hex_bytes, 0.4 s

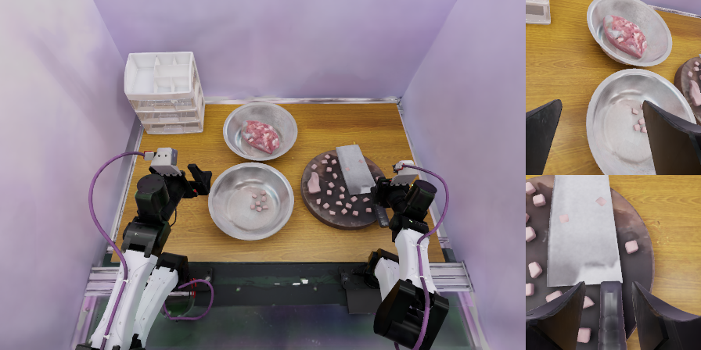R 395 856 442, -6 44 90, 100 0 6, 48. L -195 717 417, 24 25 94, 94 -30 -16, 86. Camera 965, 0 87 50, 100 0 0

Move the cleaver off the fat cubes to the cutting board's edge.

6BF8098938057FD80688B800800800800800800000
